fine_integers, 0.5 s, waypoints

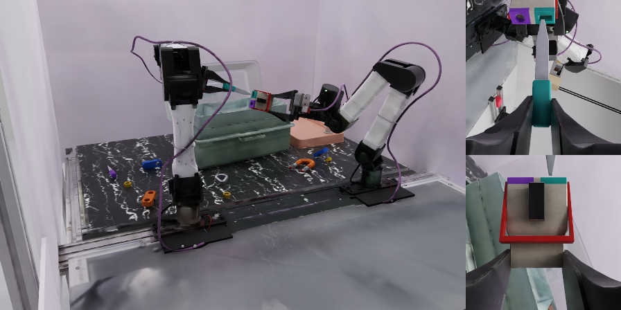R 264 -71 243, 38 90 20, 22 -30 93, 49. L 240 102 319, -1 -95 -33, 18 -32 93, 18. Camera -919 553 583, 86 -35 -37, -38 -93 0
26437,-7142,24258,6872,18267,23921,4882,23973,10204,31883,18977,1681,-1359,1771

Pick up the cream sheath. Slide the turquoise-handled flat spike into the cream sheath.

26132,-7111,24579,6572,18162,24047,544,23407,10029,32341,18741,1776,-1832,0
